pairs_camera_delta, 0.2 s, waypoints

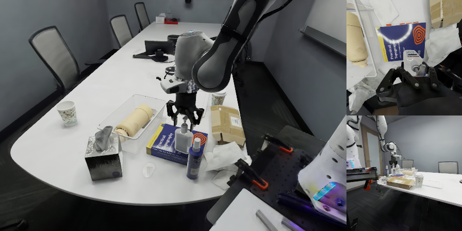R 40 44 749, -4 82 58, 91 27 -32, 65. Camera 641, 3 -81 -58

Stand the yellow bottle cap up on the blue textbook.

position x=+1 y=-16 z=-12 rotation rx=+0.1 ry=-0.1 rz=-0.3 grip=-1
